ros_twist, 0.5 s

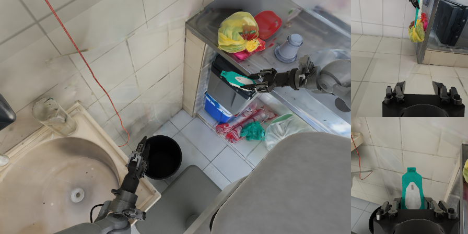R 282 -489 116, 71 29 -64, 33 -94 -6, 45. L 362 -49 136, 48 -87 -14, -17 6 -98, 61. Camera 142 28 871, 28 -27 -92, -70 -72 0

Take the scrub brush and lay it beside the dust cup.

right_twist: {linear: {x: -0.047, y: -0.138, z: -0.016}, angular: {x: -0.05, y: -0.02, z: -0.37}}
right_gripper: {position: 0.000}
left_twist: {linear: {x: 0.000, y: 0.000, z: 0.000}, angular: {x: 0.00, y: 0.00, z: 0.00}}
left_gripper: {position: 0.062}
